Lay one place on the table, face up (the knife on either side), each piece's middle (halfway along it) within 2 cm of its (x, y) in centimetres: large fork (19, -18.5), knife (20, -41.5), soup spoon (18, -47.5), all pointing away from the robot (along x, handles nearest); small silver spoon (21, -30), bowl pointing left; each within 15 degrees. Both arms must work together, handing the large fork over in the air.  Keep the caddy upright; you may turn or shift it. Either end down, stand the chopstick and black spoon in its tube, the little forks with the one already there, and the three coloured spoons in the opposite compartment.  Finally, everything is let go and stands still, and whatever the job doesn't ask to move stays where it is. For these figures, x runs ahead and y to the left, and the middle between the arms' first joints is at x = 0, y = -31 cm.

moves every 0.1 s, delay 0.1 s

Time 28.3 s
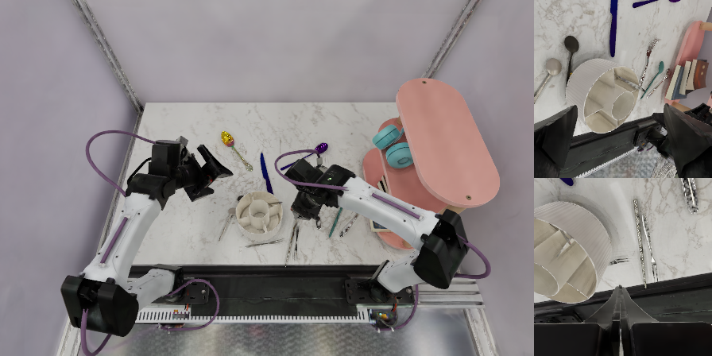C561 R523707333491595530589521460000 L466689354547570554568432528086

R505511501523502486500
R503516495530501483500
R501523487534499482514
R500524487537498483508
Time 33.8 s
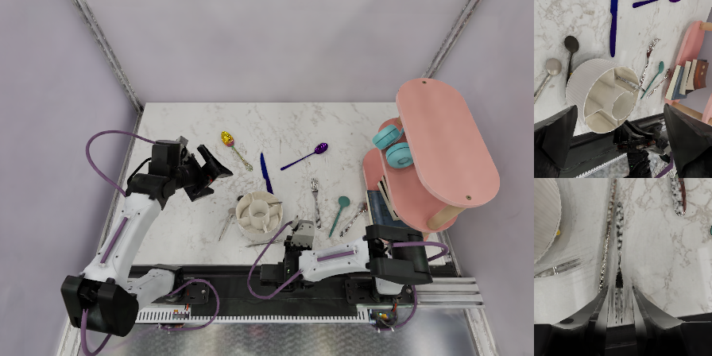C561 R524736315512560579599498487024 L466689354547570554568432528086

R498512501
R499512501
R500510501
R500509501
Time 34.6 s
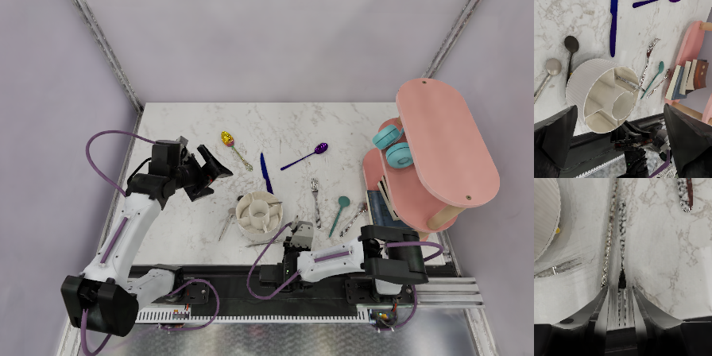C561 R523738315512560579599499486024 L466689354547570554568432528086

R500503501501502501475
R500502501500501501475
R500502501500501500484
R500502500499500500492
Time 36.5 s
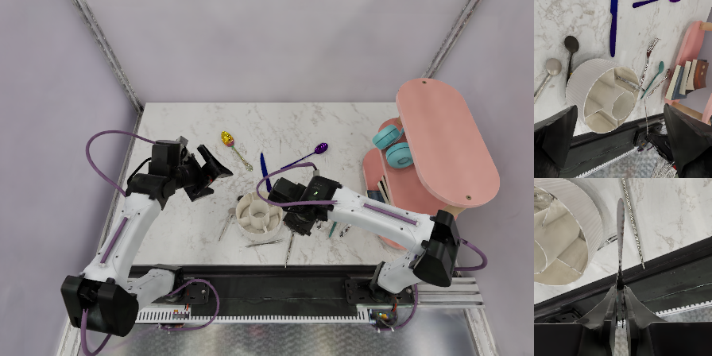C561 R519701322499596526585515449008 L466689354547570554568432528086

R486436493463507527492
R482443503464507528492
R479445511465507530492
R477454524468507531492
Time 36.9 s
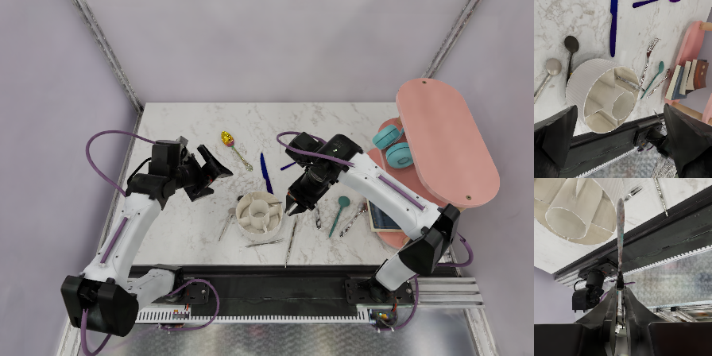C561 R516685329477597497572515432008 L466689354547570554568432528086

R475462533469507532492
R475478537472506530492
R475489539474505528492
R479500533479504523492
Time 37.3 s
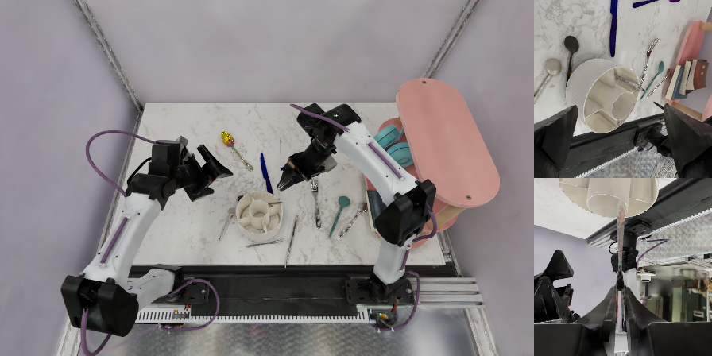C561 R511681345454585475558507419008 L466689354547570554568432528086

R482505530485503519492
R486502518492502515492
R488496511497500513492
R490487504501499512492
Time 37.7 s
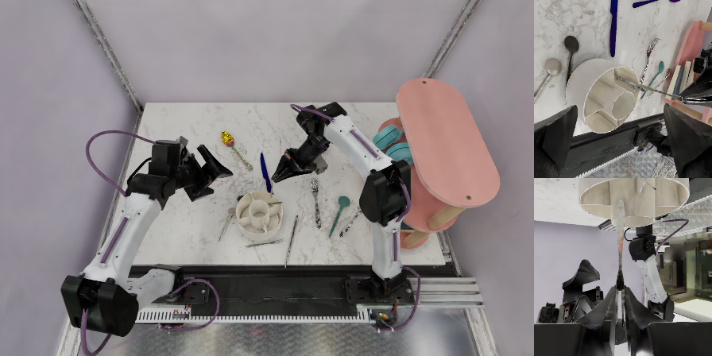C561 R507690355445575463553497415008 L466689354547570554568432528086

R493484500501499510492
R494484499500499509492
R496485498500499508492
R496485497500499507492
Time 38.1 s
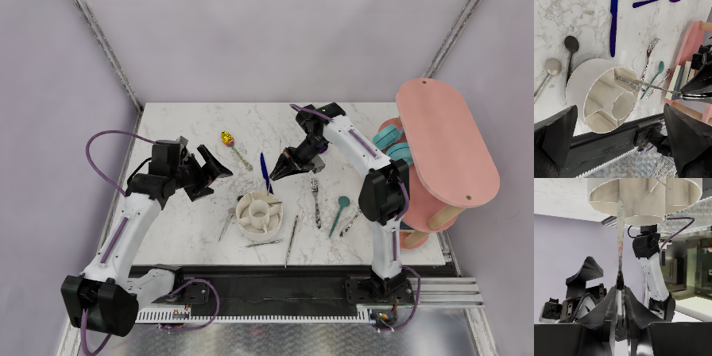C561 R506690356442573464553500415008 L466689354547570554568432528086

R497486497500499507492
R497487497500499506492
R498489498500499504492
R499491498
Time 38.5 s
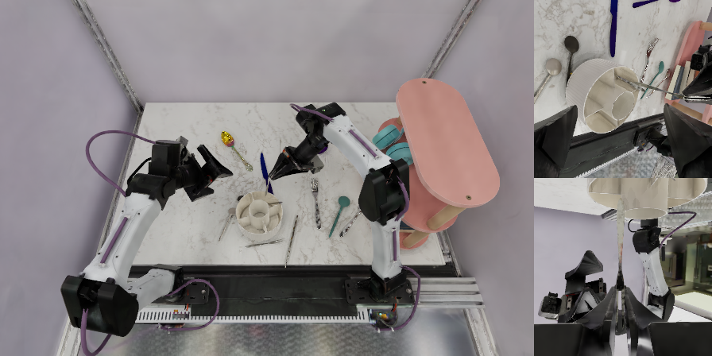C561 R505689356439570463553501415008 L466689354547570554568432528086

R500493498
R501494499
R501495499
R501495500
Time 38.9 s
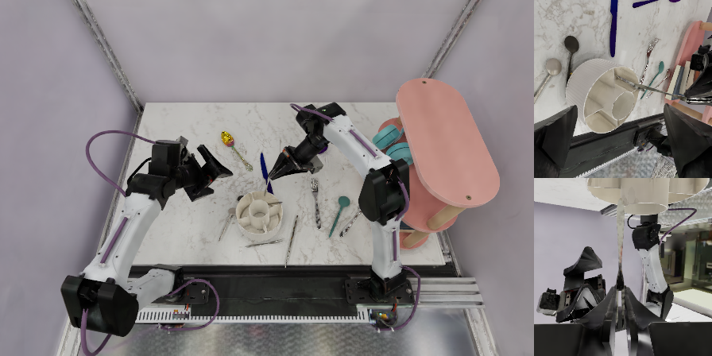C561 R505688356438569463553502415008 L466689354547570554568432528086

R501497500
R501498500
hold
hold
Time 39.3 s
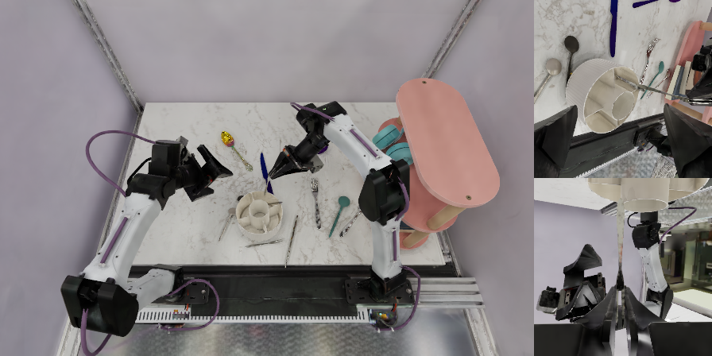C561 R505687356438569463553502415008 L466689354547570554568432528086

R498509504504500501492
R496518509507499502492
R494531509507499502492
R492541507506499502492
R491547503504499501492
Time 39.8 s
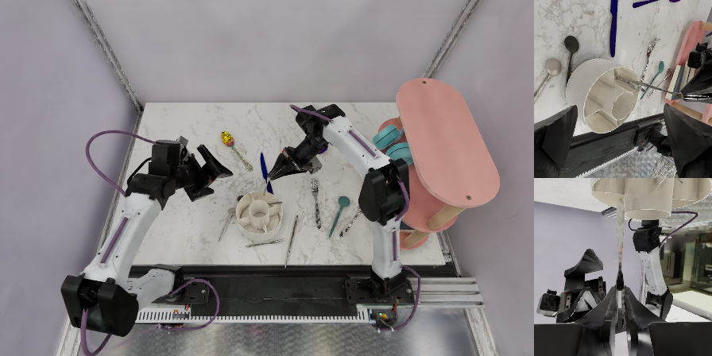C561 R504691357438569464554504416008 L466689354547570554568432528086

R491547500504499500492
R491542497502500499492
R493539495500500498492
R493533494
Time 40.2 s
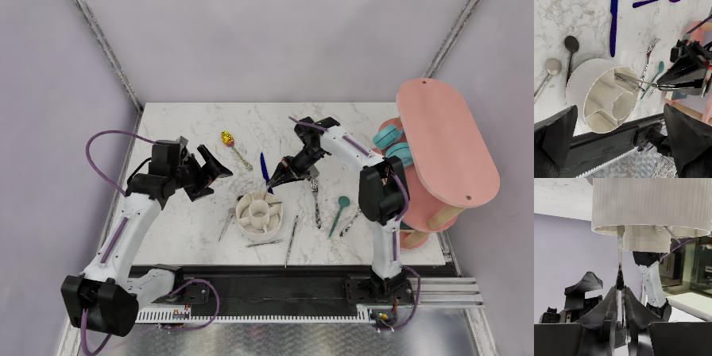C561 R504703356437569464554505416008 L466689354547570554568432528086

R493528495499500498492
R494523497
R495518498498500497492
R496516497498500497523
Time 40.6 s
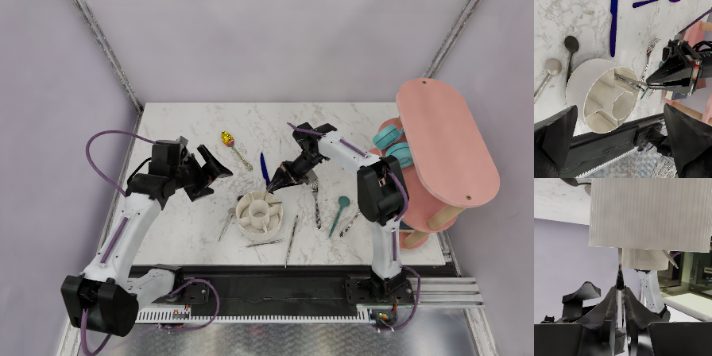C561 R503707356437569465554506416008 L466689354547570554568432528086

R497516497497500497523
R496516497497500497521
R496516497497500497500
R497515497497500497500
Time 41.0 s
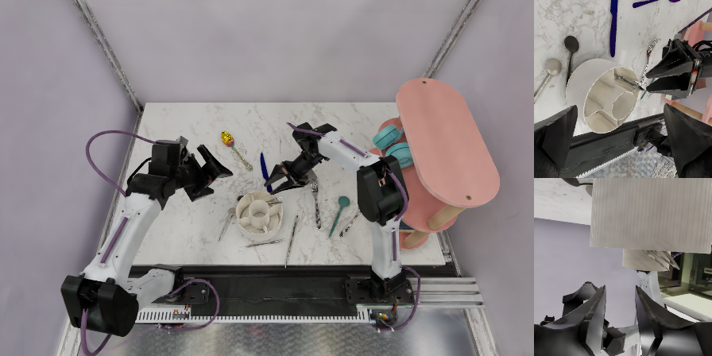C561 R503707356437569465554506416030 L466689354547570554568432528086

R499513497498501497500
R501508499
R509505502500499499500
R516502506502497501500
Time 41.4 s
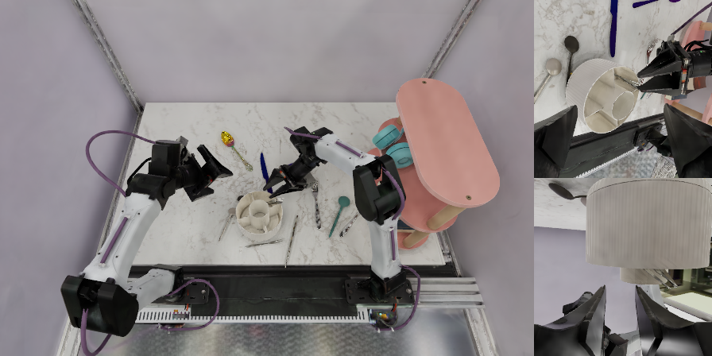C561 R502711354439570463554502416030 L466689354547570554568432528086

R529503510502496500500
R540504514502495499500
R537502519510488494500
R529499520519479490500
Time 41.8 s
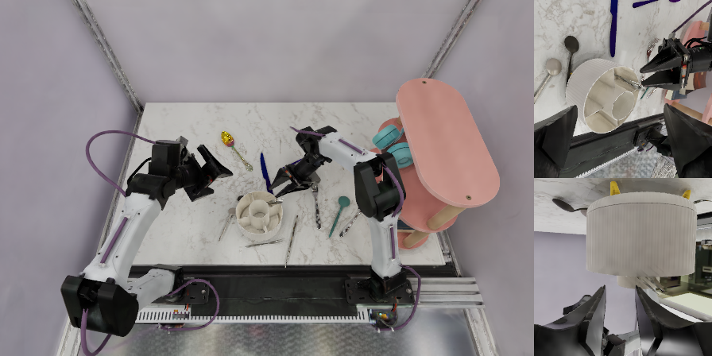C561 R509714358441571462555502417030 L466689354547570554568432528086

R515501522527471489500
R508504522530468488500
R507513521529466487500
R508519521527466486500
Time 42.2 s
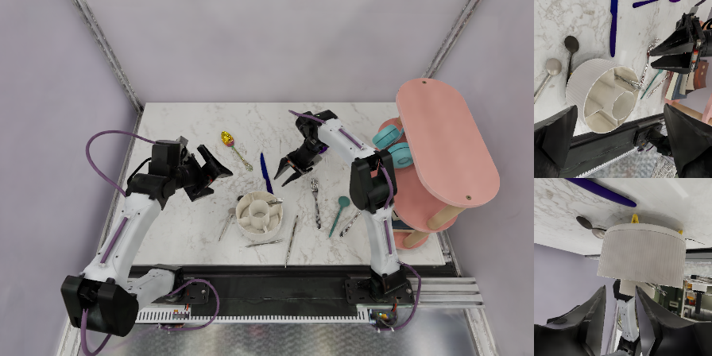C561 R511714368454584472572516432030 L466689354547570554568432528086

R509521520526466485500
R510519519525467485500
R506520518525466484506
R502522519524466484506
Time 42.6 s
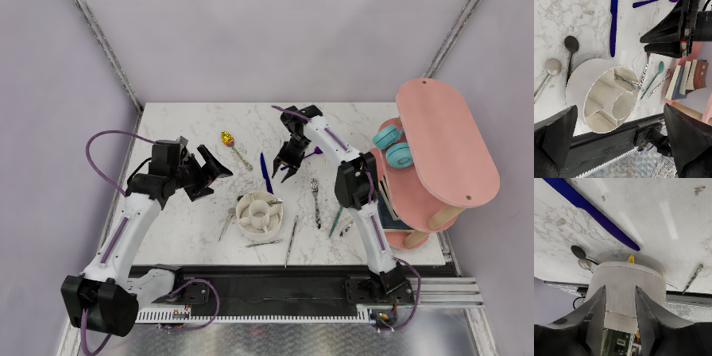C561 R510722374472595484590520461031 L466689354547570554568432528086

R496526516523465484506
R494528512522466483500
R494519502518469484500
R492507498517472487500
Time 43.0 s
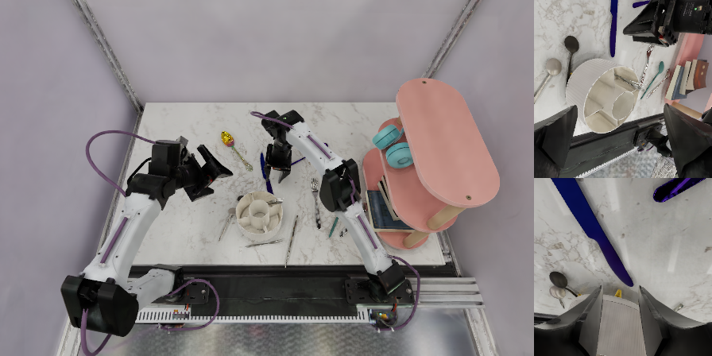C561 R506731376488599497599512493037 L466689354547570554568432528086

R491496498515476491500
R492492498513480494500
R498492500511485495500
R502492503509489497500
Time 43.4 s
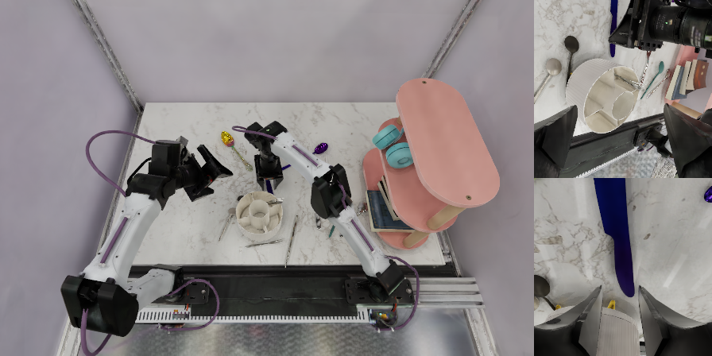C561 R502736371498600503599501516037 L466689354547570554568432528086

R502483509509493500500
R499475513510495503500
R498472514510496504500
R500473512509496503500
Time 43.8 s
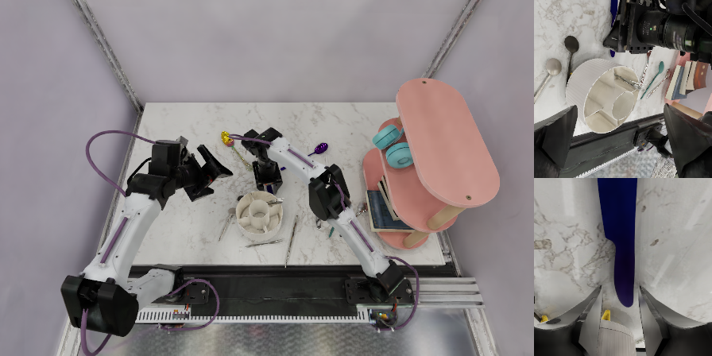C561 R502739369502600504598497521037 L466689354547570554568432528086

R500474511508497503500
R501475510507497502500
R500477509506498502500
R500483506504498502500
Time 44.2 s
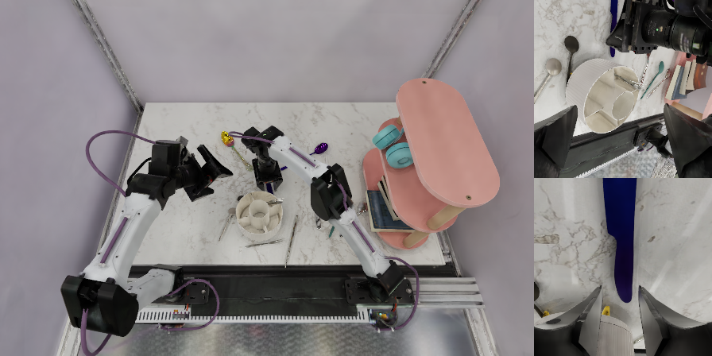C561 R502736371500600508597498522037 L466689354547570554568432528086

R500492504
R500498502
hold
hold
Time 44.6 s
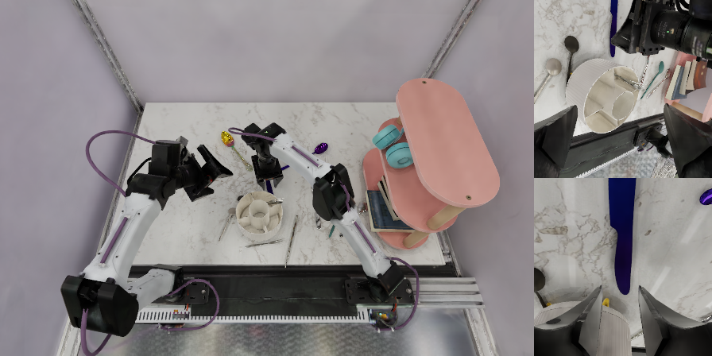C561 R502733372499599511597499524037 L466689354547570554568432528086

hold
R500503499
R501504499
R501504498
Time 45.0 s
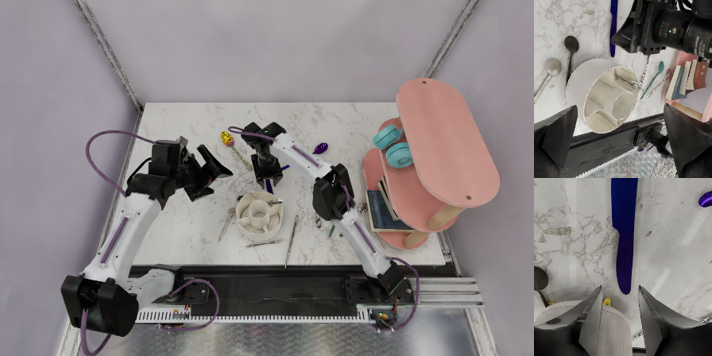C561 R501732372498599512597499525037 L466689354547570554568432528086

R501504498
R501504498
R501504498
R502512500
R502519502
R503523502
R502523502
R502521502
R501517504
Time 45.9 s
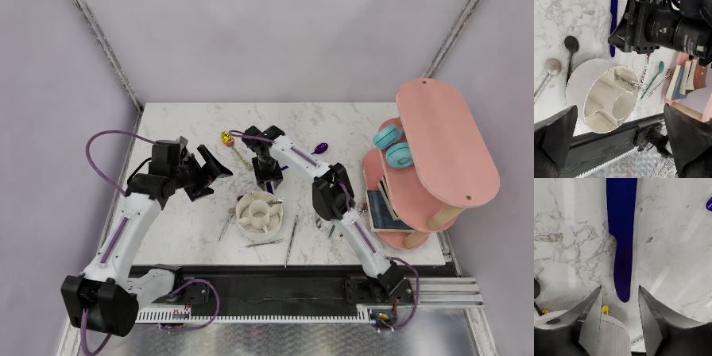C561 R502737371499599510597498524037 L466689354547570554568432528086

R500513505
R499510505
R500508504
R501507502
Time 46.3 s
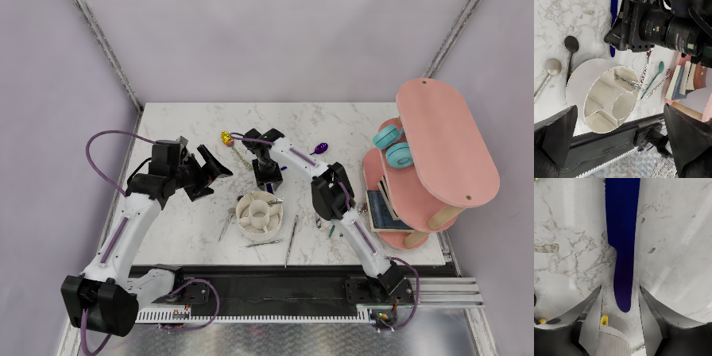C561 R502739372499599511597498524037 L466689354547570554568432528086

R502506502
R502505502
R502505502
R502505502
R502505502
R502505502
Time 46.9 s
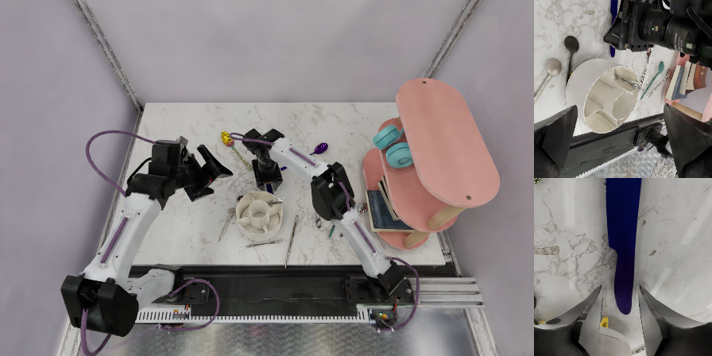C561 R502740372499599511597499524037 L466689354547570554568432528086

R502505501500500499462
R502505501500500499462
R500505500500500500474
R498505499500500500482
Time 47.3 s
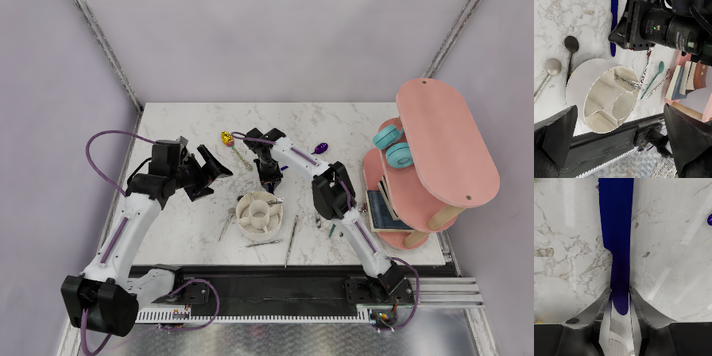C561 R503740373499599511597499524018 L466689354547570554568432528086

R498505499500500500482
R498505499500500499482
R502497495498500498490
R506489490496500496490
R503476495498500498490
R500463500500500500490
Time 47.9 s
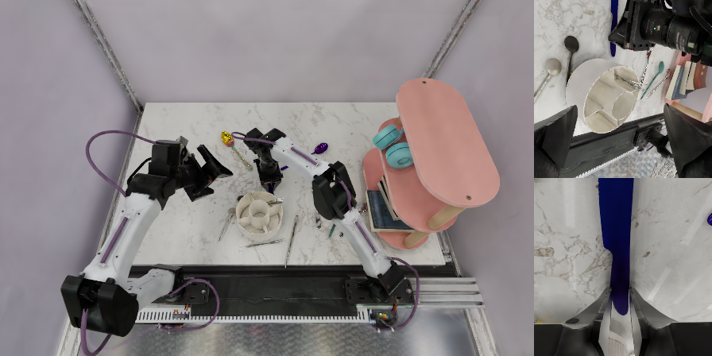C561 R503739372499599511597498524018 L466689354547570554568432528086

R512457502501502502490
R528458499501505502490
R546463482498506500490 L500505496498502506500
R548454475500507503490 L501511492495504512500
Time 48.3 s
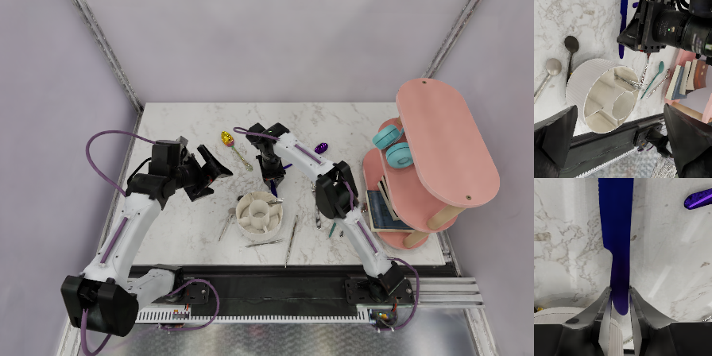C561 R508734372501600509598497522018 L466689354547570554568432528086

R539448468505507507490 L505516487494511521500
R530449462507507509490 L510515484493517529500
R525462453507509509490 L515513483494522533500
R523475448506513508490 L517512483494523535500
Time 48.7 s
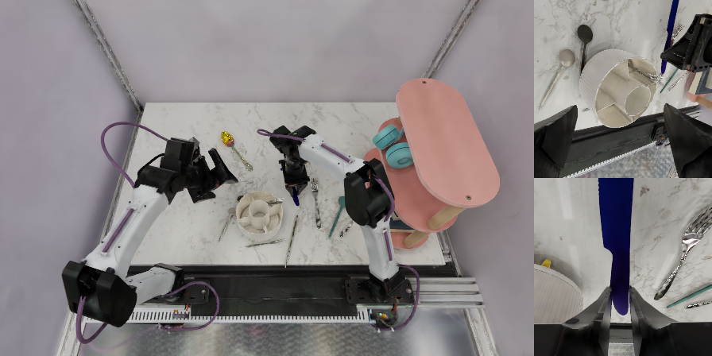C561 R525725360501600508599497515018 L470693352540580544581447524086

R517492441505514506490 L517514482494524535500
R509501436504514505490 L517514482494524535500
R500507438504511503490 L518513484496523532500
R495510440504508501490 L519512486497522528500
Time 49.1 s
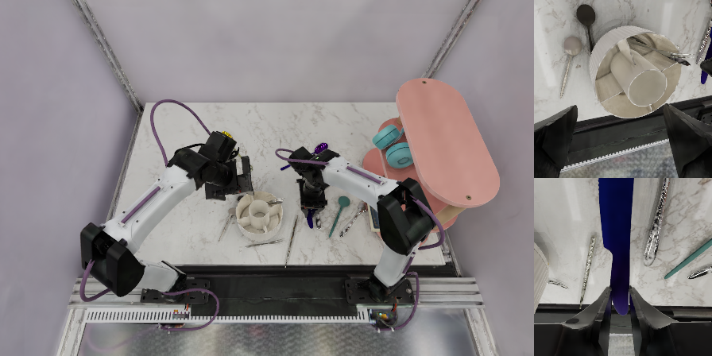C561 R535725339500600508600499505018 L481696347524592529597474502086

R494510454504504501490 L517512487498519523500
R496511465504502500490 L515511489499516519500
R496508481504502500490 L509511492499511515500
R495507491504503500490 L506510495500508511500
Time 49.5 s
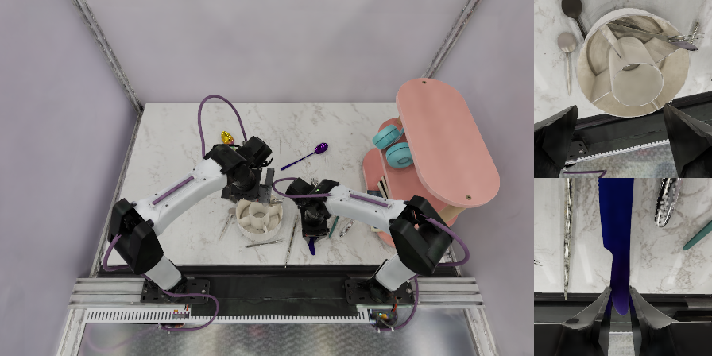C561 R536731321502600508600498505018 L491701344511597522598493483086

R495501499504503501490 L500505498501504508500
R495496501504503501490 L497501499501503506500
R495493502503502501490 L496497500502502504500
R496492501502502500490 L497497500501502504500
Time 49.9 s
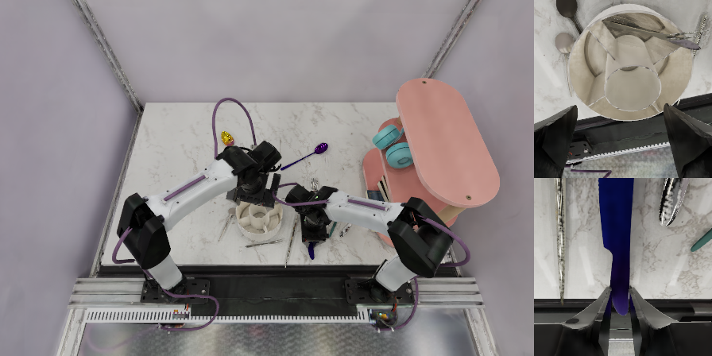C561 R535734320502600509600498504018 L492704343506597521598498479086

R497492500 L497497499501502503500
R497492500 L497497499501501503500
R498492500 L497497499501501503500
R498492501 L498498499
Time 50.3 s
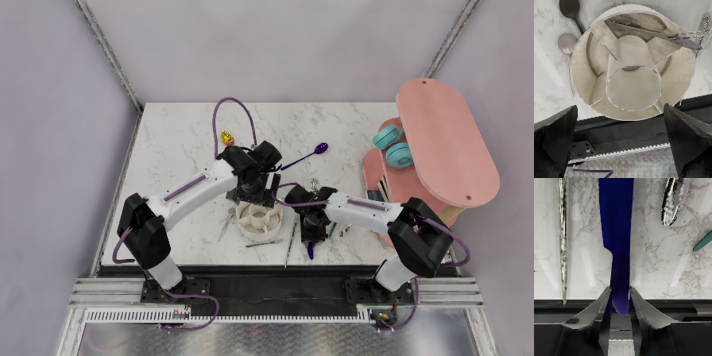C561 R535734320502599510600498503018 L492704343505597522598500478086

R498493502
R498495502
R499498501
hold
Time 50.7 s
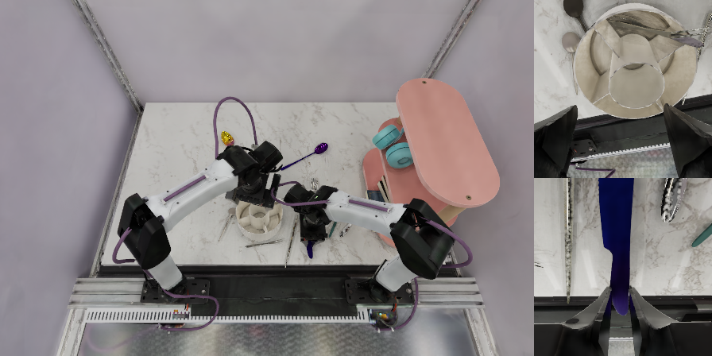C561 R534732320502599511600498502018 L491703343503597523598502478086

hold
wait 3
R499506501501500501490
R499512501
R500517501
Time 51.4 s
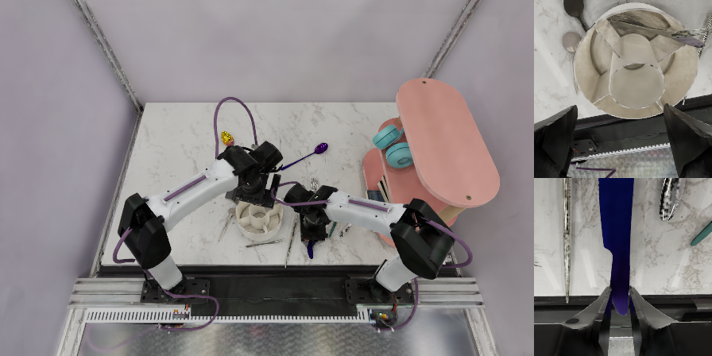C561 R534732320502599511600498502018 L491703343503597523598502478086

R502522499
R504524497
R504524497
R504520497
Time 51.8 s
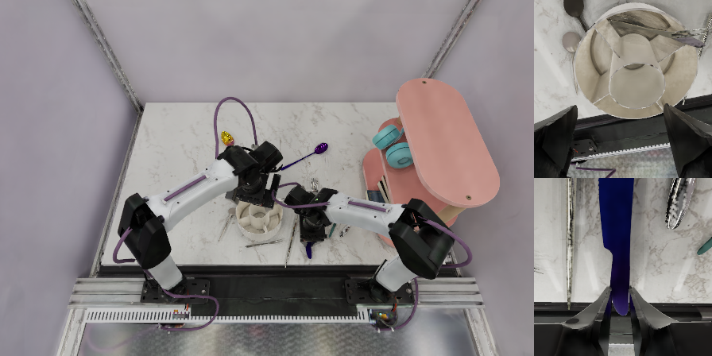C561 R534735321500599513600500502018 L491703343503597523598502478086

R504516497
R504513497
R505512497
R505512496497500498490
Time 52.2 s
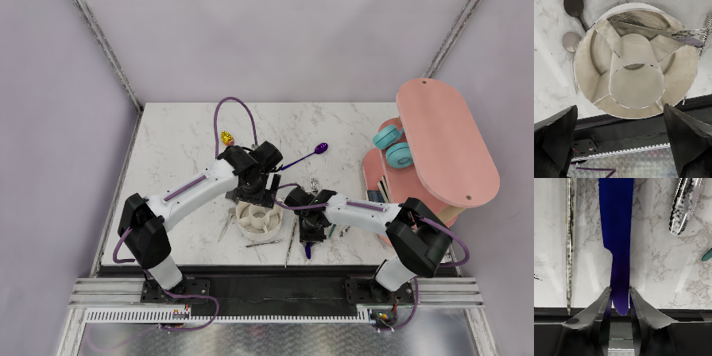C561 R533737321499599513600501502018 L491703343503597523598502478086

R506512496497500498490
R506511496497500498517
R504507497498499499517
R500502499499499500516
